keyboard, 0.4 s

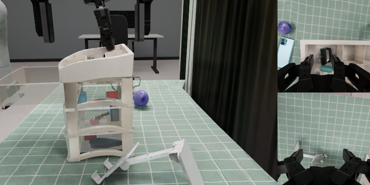R -45 15 255, 0 100 0, -99 0 -16, 85. L -79 61 654, 22 97 -6, 15 -9 -98, 39. Camera 308, 0 29 96, 100 0 0

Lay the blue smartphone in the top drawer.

R> x1 L> r10 w1 x1
